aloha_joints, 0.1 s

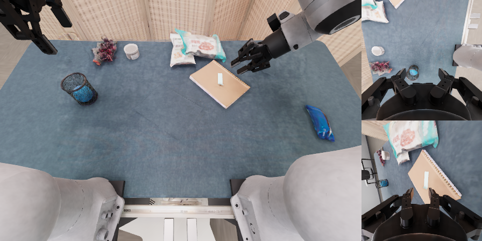R joints -6 11 -7 -141 57 127 -100, 441 -228 99, 5 66 -75, -6 -75 -66, 41. L joints 0 -40 0 -154 -1 111 44, 324 244 304, -3 0 -100, -100 0 3, 85. Camera 20 -9 511, 44 -1 -90, -1 -100 0
[-0.006, -0.706, -0.005, -2.682, -0.009, 1.942, 0.776, 1.00, -0.100, 0.189, -0.129, -2.467, 0.999, 2.213, -1.741, 0.48]

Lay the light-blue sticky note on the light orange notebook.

[-0.006, -0.706, -0.005, -2.682, -0.009, 1.942, 0.776, 1.00, -0.100, 0.180, -0.132, -2.469, 0.994, 2.205, -1.735, 0.47]
